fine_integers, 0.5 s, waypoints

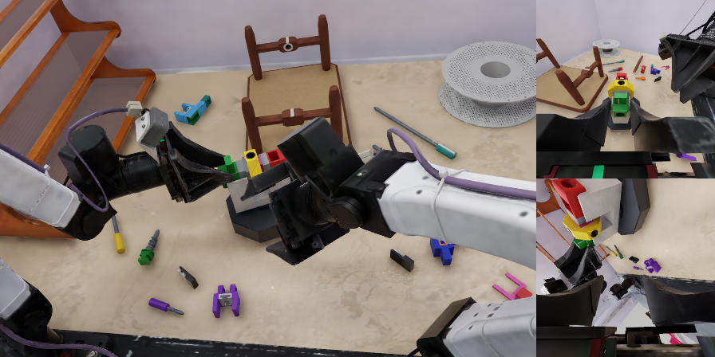R 174 -40 140, 45 54 -71, -58 -42 -69, 77. L 280 45 144, 39 -92 -1, -92 -39 2, 38. Camera -250 -196 701, 65 21 -73, 14 -98 -16
17410,-3974,14005,-21504,10019,-2462,7679,27956,4505,14388,15050,-9857,14800,3822

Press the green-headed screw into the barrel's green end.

17416,-3980,14009,-21506,10018,-2467,7644,27903,4434,14865,14874,-9926,14866,3884
